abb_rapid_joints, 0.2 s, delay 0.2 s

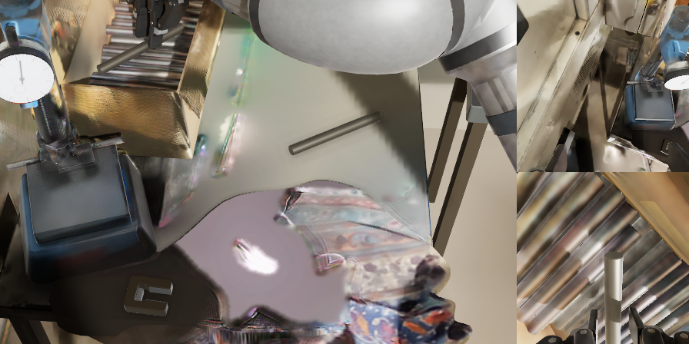R joints -70 -142 -52 -80 107 88, 765 -78 79, -17 24 -95, -92 -38 7, 31. L joints -76 -54 -112 -76 83 11, 373 223 428, 47 -2 -88, 0 -100 2, 88. Camera -129 20 867, 60 -18 -78, -29 -96 0
T_ROB_R: MoveAbsJ [-69.7,-142.4,-52.2,-80.1,106.9,87.9], vmax, fine, tool0;
T_ROB_R: g_MoveTo 31.4;
T_ROB_L: MoveAbsJ [-76.3,-54.0,-112.3,-76.4,82.7,11.1], vmax, fine, tool0;
T_ROB_L: g_MoveTo 87.6;

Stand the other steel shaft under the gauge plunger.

T_ROB_R: MoveAbsJ [-69.6,-138.8,-48.4,-87.4,106.9,88.0], vmax, fine, tool0;
T_ROB_R: g_MoveTo 31.1;
